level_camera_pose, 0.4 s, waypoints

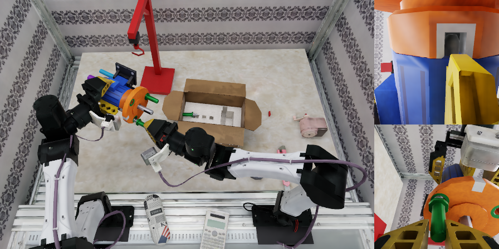R -127 671 372, -85 4 53, -5 -100 -1, 12. L -237 627 459, 60 15 78, -8 99 -12, 86. Camera 956, -2 87 49, 100 2 0
R468668343415504553495400499012 L441657365560515578492599488086

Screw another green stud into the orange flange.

R469667342414503552539437568000 L443657363565515575492599488046
